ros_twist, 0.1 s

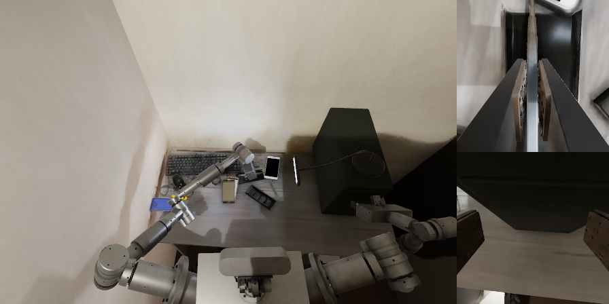R 250 -488 276, 57 4 -82, -2 -100 -6, 78. L 539 -77 32, 4 -30 -95, -99 -17 1, 7. Camera -84 43 1230, 54 1 -84, -2 -100 -3

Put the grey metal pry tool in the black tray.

right_twist: {linear: {x: 0.000, y: 0.000, z: 0.000}, angular: {x: 0.00, y: 0.00, z: 0.00}}
right_gripper: {position: 0.078}
left_twist: {linear: {x: -0.010, y: -0.003, z: -0.046}, angular: {x: 0.00, y: 0.00, z: 0.00}}
left_gripper: {position: 0.000}
